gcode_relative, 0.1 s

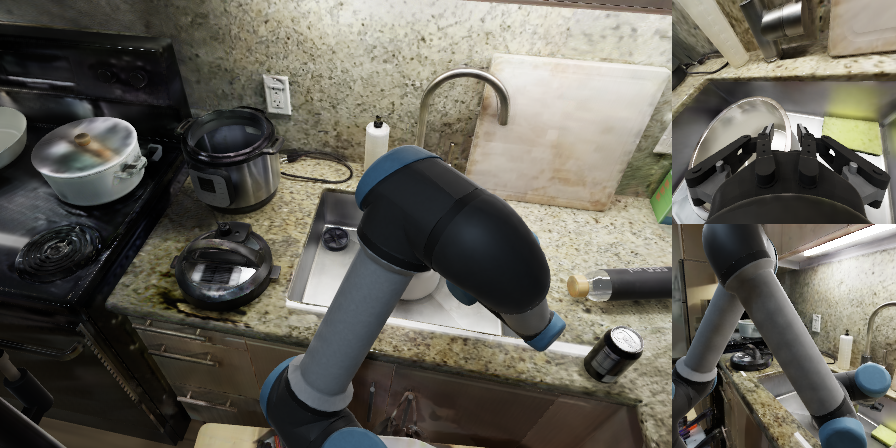R 632 -132 -15, 62 44 -65, 32 -90 -30, 37. Camera -195 -13 849, 68 14 -72, 20 -98 -1

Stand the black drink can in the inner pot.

G91 G1 X-0.1 Y-1.3 Z3.3 A0.0 B0.0 C0.0 S37.6
